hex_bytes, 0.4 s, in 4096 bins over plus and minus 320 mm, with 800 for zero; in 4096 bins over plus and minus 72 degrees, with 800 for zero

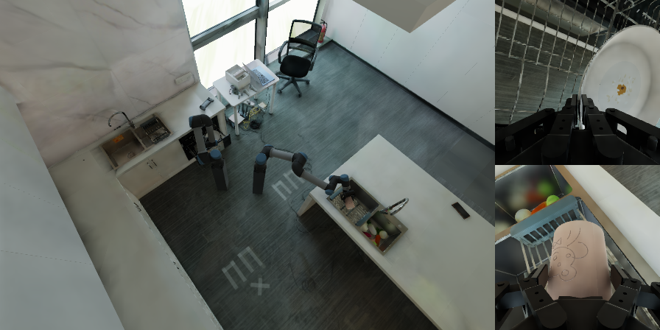R 1030 2375 799, 31 75 -59, -95 24 -20, 75. L -510 2717 1733, 23 90 38, 47 -44 76, 5. Camera 2874, 0 89 45, 100 0 0

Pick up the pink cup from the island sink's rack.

80080080080080080097E8017FE803800800800F6F
